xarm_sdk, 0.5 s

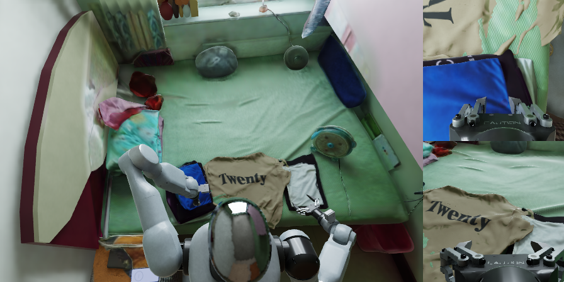R 293 -436 191, 74 33 -58, 40 -91 0, 101. L 318 150 106, 1 -9 -100, -99 -13 0, 40. Camera -23 49 1462, 49 1 -87, -2 -100 -2
right.set_servo_cartesian([292.8, -436.4, 190.8, 179.8, -54.3, 24.0])
right.set_gripper_position(850)
left.set_servo_cartesian([318.0, 150.0, 106.3, -179.9, -5.0, -82.3])
left.set_gripper_position(336)

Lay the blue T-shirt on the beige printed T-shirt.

left.set_servo_cartesian([319.1, 151.4, 92.9, -179.7, -4.9, -82.3])
left.set_gripper_position(323)
